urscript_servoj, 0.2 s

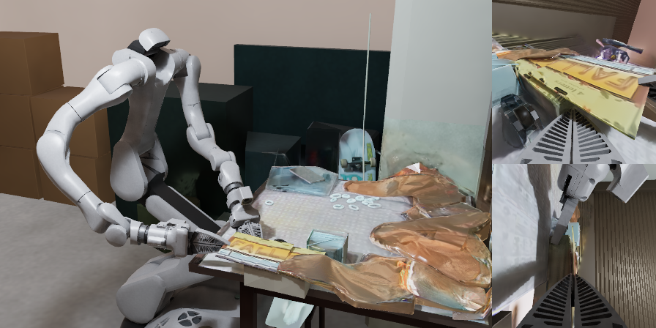R joints -117 -43 8 -95 -54 12 -35, 435 -378 78, 97 22 -8, 7 2 100, 1. L joints 60 -1 48 -86 -6 31 -2, 509 -290 24, 57 -67 -47, -76 -64 0, 0. Camera 976 -1663 851, -33 88 -34, 94 35 0
servoj([-2.0495, -0.7504, 0.1331, -1.6561, -0.9473, 0.2050, -0.6150]) # right
rq_move(253) # right
servoj([1.0513, -0.0241, 0.8439, -1.4975, -0.0970, 0.5468, -0.0342]) # left
rq_move(255) # left

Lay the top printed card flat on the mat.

servoj([-2.1178, -0.7500, 0.1605, -1.6765, -0.9506, 0.2027, -0.6444]) # right
rq_move(255) # right
